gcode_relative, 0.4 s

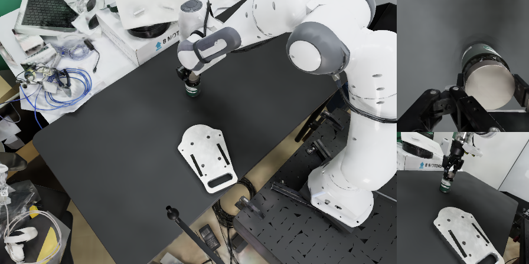R 651 21 104, 0 0 -100, 9 100 0, 55. Camera 118 527 1034, 32 -33 -89, -71 -70 0

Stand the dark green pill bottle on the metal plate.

G91 G1 X-1.4 Y1.5 Z22.2 A-0.1 B0.0 C-0.9 S15.2
